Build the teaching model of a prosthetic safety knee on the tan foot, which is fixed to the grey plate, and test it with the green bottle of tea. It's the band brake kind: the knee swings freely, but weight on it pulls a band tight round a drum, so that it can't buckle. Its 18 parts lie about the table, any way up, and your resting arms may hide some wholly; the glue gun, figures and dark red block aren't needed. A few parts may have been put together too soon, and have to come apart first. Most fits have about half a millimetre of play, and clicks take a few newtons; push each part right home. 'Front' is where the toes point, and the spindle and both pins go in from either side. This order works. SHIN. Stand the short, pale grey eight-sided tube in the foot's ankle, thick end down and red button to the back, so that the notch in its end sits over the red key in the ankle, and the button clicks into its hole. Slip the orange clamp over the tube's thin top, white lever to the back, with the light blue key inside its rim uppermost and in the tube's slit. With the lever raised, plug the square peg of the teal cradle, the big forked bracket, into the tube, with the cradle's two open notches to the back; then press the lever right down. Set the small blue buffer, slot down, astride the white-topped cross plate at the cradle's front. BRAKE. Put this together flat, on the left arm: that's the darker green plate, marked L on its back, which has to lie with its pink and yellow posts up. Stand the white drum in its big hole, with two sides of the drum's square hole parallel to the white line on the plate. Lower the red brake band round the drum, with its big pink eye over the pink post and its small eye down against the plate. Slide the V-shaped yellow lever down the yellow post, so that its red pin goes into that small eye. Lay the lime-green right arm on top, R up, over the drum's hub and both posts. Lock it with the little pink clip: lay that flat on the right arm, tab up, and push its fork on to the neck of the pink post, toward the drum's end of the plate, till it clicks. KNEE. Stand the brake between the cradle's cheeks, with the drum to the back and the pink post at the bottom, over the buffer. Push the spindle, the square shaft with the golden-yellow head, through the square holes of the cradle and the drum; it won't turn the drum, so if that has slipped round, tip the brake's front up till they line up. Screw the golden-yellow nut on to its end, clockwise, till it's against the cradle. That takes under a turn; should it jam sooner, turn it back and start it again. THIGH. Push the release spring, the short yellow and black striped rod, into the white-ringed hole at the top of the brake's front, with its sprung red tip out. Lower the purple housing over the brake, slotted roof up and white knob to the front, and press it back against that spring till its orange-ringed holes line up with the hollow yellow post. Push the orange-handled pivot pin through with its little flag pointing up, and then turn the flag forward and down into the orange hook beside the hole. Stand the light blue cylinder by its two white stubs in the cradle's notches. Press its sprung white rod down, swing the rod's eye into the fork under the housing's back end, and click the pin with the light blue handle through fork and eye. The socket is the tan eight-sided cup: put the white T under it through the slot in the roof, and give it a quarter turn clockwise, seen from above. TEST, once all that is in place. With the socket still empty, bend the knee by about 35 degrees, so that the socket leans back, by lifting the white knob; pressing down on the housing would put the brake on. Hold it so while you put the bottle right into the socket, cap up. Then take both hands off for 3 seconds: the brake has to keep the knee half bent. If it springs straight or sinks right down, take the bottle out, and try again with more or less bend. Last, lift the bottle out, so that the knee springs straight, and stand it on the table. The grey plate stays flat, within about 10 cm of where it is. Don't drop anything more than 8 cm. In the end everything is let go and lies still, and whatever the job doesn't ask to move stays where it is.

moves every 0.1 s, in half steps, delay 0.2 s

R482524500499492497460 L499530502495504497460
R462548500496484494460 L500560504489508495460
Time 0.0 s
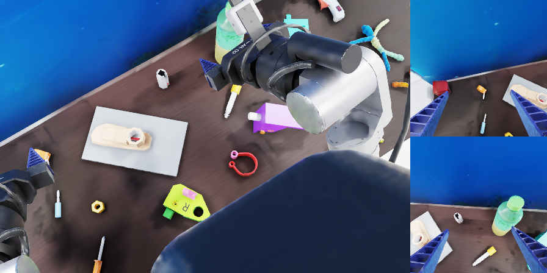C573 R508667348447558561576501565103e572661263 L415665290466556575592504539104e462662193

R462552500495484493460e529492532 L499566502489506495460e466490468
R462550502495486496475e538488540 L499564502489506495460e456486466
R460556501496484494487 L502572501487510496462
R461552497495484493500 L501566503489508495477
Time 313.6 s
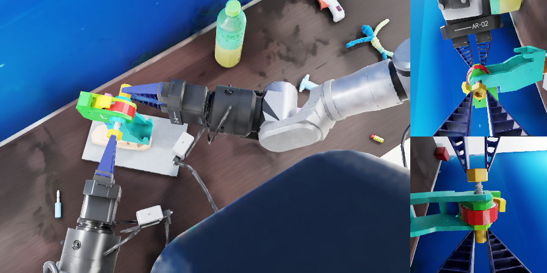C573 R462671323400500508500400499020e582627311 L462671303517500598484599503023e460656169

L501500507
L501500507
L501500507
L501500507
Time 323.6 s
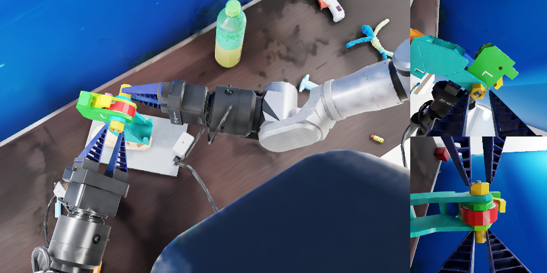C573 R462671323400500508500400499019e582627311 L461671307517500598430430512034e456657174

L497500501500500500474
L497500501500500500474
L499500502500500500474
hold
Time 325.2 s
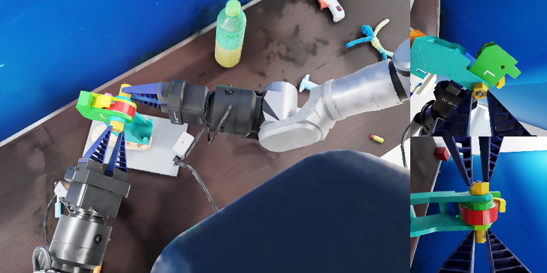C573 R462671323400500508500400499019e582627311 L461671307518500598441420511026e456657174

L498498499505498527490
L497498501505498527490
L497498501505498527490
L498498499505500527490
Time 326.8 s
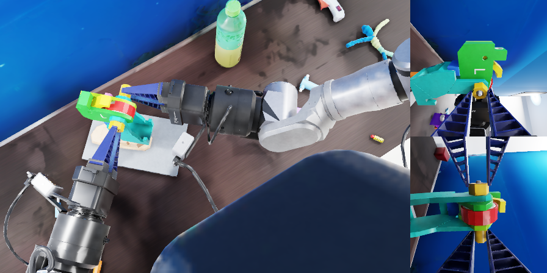C573 R462671323400500508500400499019e582627311 L461671307518500598499400500026e459658174

L500500500501500507490
hold
hold
hold
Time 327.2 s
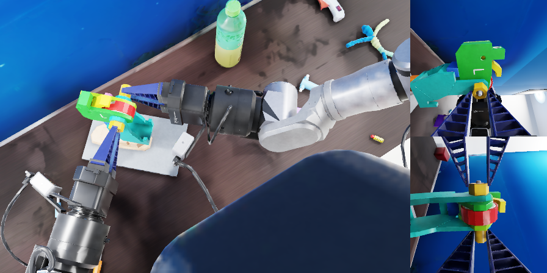C573 R462671323400500508500400499019e582627311 L461671307518500598502400500026e459658174

R500500500500500500514 L502500501500500500514
R500500500500500500510 L503498499500500500510
R500500500500500500508 L503498499500500500508
L503500499
L504502497
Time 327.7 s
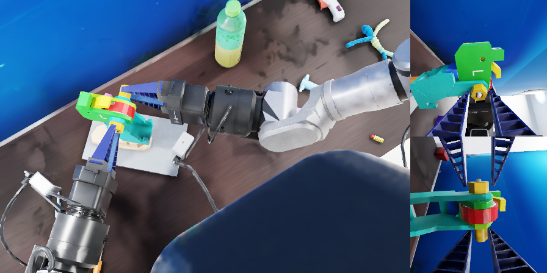C573 R462671323400500508500400499028e583627311 L461670307518500598503400500035e459658174

L505502498
L503502499
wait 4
R523502498498502499500 L498502477
R548502496 L493502454
R562508496491508496500 L486512438497502505500
R563512494486512493500 L485518433497506510500
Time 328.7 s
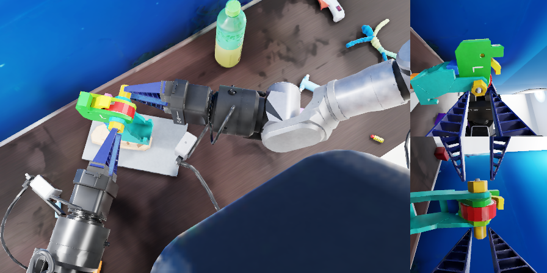C573 R465670323400500509500400499028e585627311 L462671304519500598502400500035e460658172

R542508491489508495500 L488514452498504508500
R538510494487510494500 L489516453497504507484
R546512497481516493500 L492522443497508512484
R549514495482516491500 L488526441496508513491
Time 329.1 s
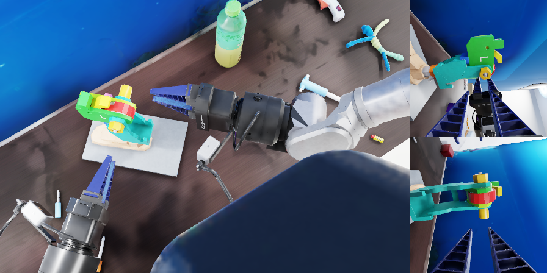C573 R476672323401505516496400507028e594624309 L460674292522503598508400501032e461654164

R554514493480518490500 L504530449496508513500
R563516494476522491500 L523532451494510517500
R543510494483514494500 L519524469495506511500
R537506493487512494500 L536514489496506509500
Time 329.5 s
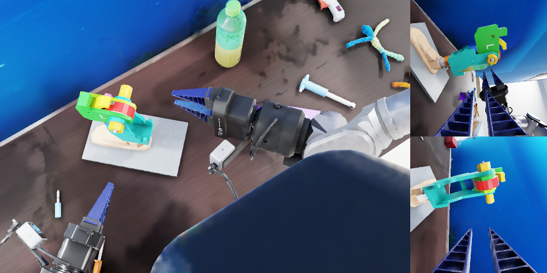C573 R487676323405515528491403522028e602621306 L460680281528508596518402503020e462651158

R547510498484516492500 L560516500496510513500
R547512494481516493500 L562516501497510512500
R546512496484516492500 L561514503497508512500
R549514495482516491500 L567518503496508513500
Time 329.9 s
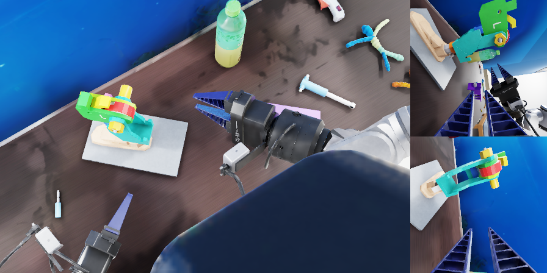C573 R496678323409522535489406533028e607618304 L467684279532514594526404506020e462650155

R549514495482516491500 L569514504497510512500e513504502
R549512495484516492500 L566514505497510512500e509506504
R552514494482516491500 L570514507497508512500
R549514495482516491500 L570512507497508510500
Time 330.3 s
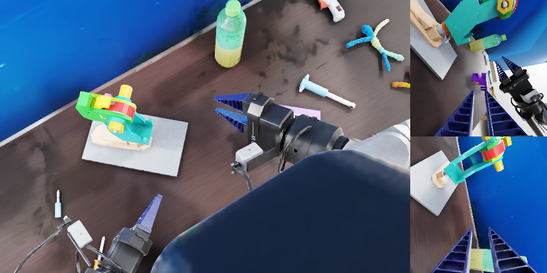C573 R506680323415532542489412545028e612614303 L480688279536520591535407507020e463650155

R555514495480518490500 L539502506499506506500
R565518494477522489500 L511496505
R545512495484516492500 L498496504
R543512494483514494500
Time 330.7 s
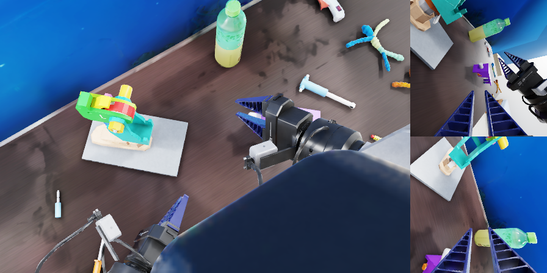C573 R518684322425545548490420560028e616607301 L492691280540526588542410507020e464651156

R560516495477520491500
R546512496486514493500
R543510494486514493500
R560518495478522490500
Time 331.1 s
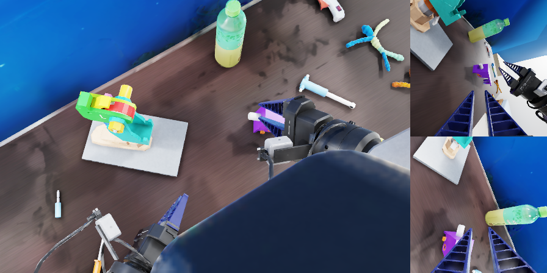C573 R529687322434556550494430571028e619601300 L492691280540525588542410507020e464651156

R546512497484516492500
R542510496486514493500
R558516495477520491500
R541510498483514494500
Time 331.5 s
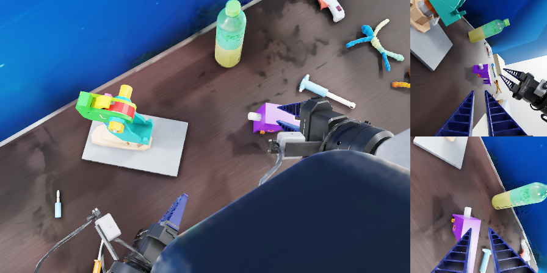C573 R539690321444566550499439579028e620595299 L492691280539525588542410507020e464651156

R540508499486514493500
R555514495480520490500
R541508498486514493500
R540508499485514495500
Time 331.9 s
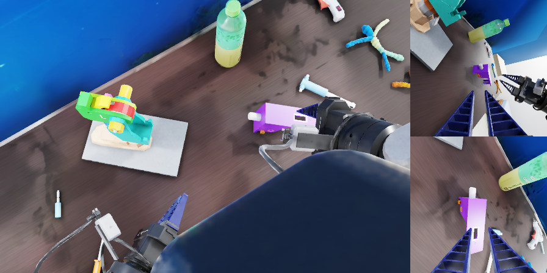C573 R550693320455576547506450586028e621589298 L492691280539525588542410507020e464651156

R556514498477520491500
R543508503486514493500
R539508503487514494500
R557516496480520490500
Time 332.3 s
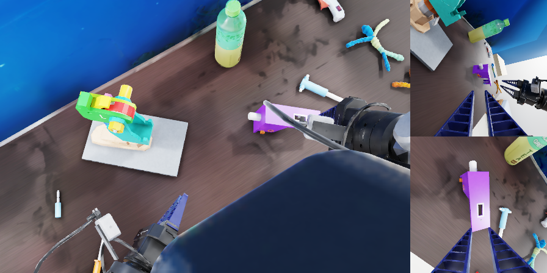C573 R560695319464584541514461591028e621582297 L492691280539525588542410507020e464651156

R543510503488514492500
R542508505486514493500
R558514499477520491500
R542508509488514492500
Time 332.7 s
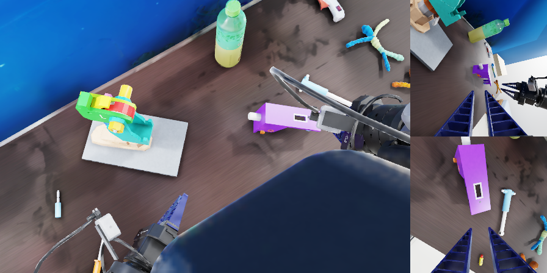C573 R570698318475590534523471593028e621578295 L492691280539525588542410507020e464651156

R540510504488514492500
R556514498480520490500
R544508506487514494500
R543508507487514494500
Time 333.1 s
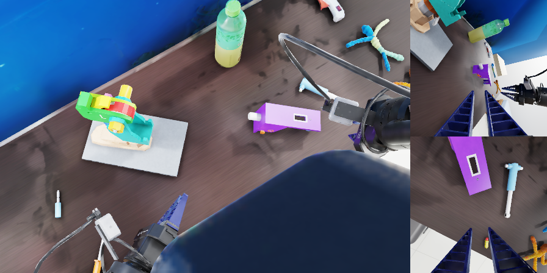C573 R579700317483595526532480593028e621575294 L492691280539525588542410507020e464651156

R556516498477520491500
R543510507487516494500
R533510509492512494500
R536514499486514493500
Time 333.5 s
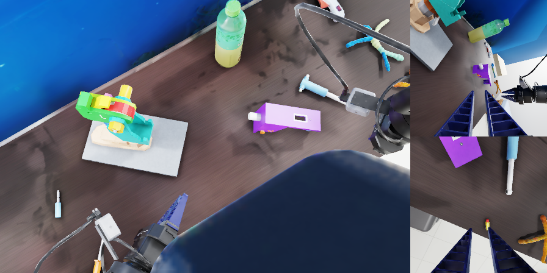C573 R591703316492599513543491590028e621574294 L492691280539525588542410507020e464651156

R540512504487514494500
R526508506493508497500
R517514501495506497500
R512518499495504497500
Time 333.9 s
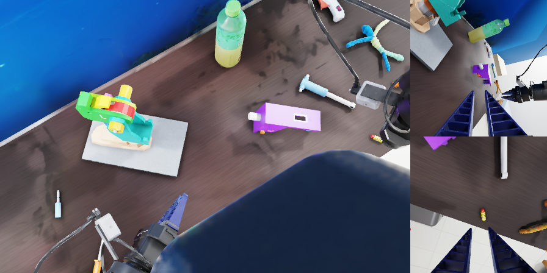C573 R599705317497600505551497586028e621576295 L492691280539525588542410507020e464651156

R510518498
R510516498496502498500
R508514497
R507512499498504499500
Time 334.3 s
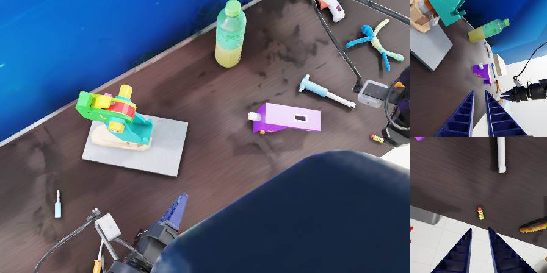C573 R601708317499600503553498585028e621578296 L492691280539525588542410507020e464651156

R506512496
R505512498496502498500
R505510498
R502506501
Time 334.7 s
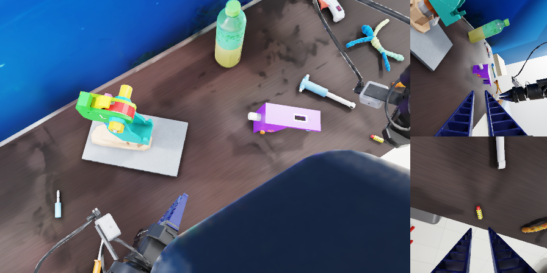C573 R603710317500600501555499583028e621580297 L492691280539525588542410507020e464651156

hold
hold
hold
R496508500500488500500
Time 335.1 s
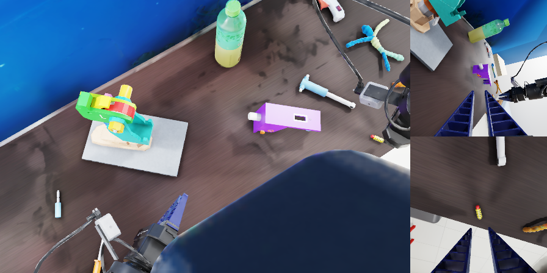C573 R604711317501600500555500583028e621581297 L492691280539525588542410507020e464651156

R497514501499474502500
R498522499499478502500
R501526498500490500500
R501522498500494500500
R503516499
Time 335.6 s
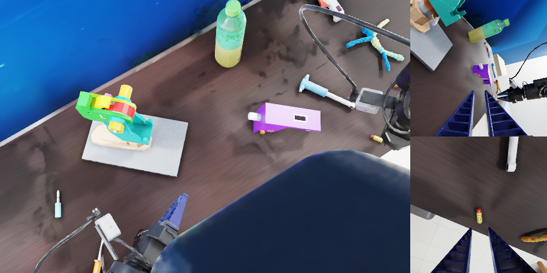C573 R603714317500600500544500590028e620583298 L492691280539525588542410507020e464651156

R502514501
R501514498
R501514498
R501514498
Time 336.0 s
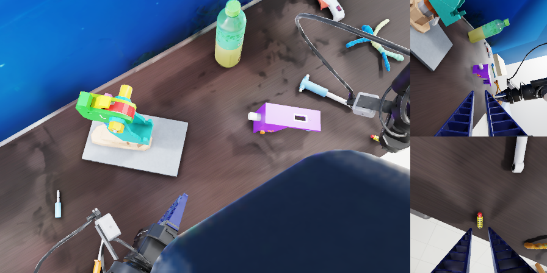C573 R603717317500600500542500591028e620586299 L492691280539525588542410507020e464651156

R501514498
R500508500
R501504498500500500471
R500502500500500500471
